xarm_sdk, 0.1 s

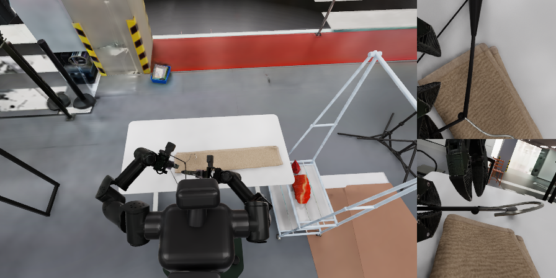R 409 122 56, 27 89 -37, 24 -43 -87, 5. L 460 187 70, 34 -17 -92, -44 -90 0, 38. Camera -141 -40 1411, 51 -1 -86, -2 -100 0
right.set_servo_cartesian([409.1, 121.7, 55.7, -113.1, -19.2, -8.7])
right.set_gripper_position(48)
left.set_servo_cartesian([460.5, 186.5, 69.8, -179.8, -22.4, -26.5])
left.set_gripper_position(339)

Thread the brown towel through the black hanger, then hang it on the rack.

right.set_servo_cartesian([409.0, 120.7, 55.1, -113.3, -19.3, -8.5])
right.set_gripper_position(0)
left.set_servo_cartesian([467.2, 179.6, 46.4, -180.1, -22.2, -26.4])
left.set_gripper_position(327)
